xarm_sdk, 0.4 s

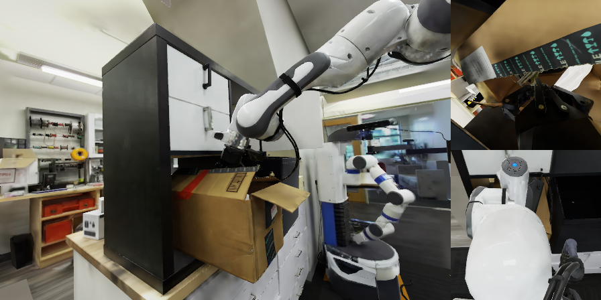R 753 17 249, 43 4 -90, -85 34 -40, 1. Camera 367 522 356, 57 -82 6, -82 -57 -5
arm.set_servo_cartesian([752.9, 17.5, 248.8, -156.2, 10.6, -107.2])
arm.set_gripper_position(9)

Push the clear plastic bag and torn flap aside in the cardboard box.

arm.set_servo_cartesian([723.0, 33.6, 254.6, -162.2, 3.4, -110.9])
arm.set_gripper_position(4)
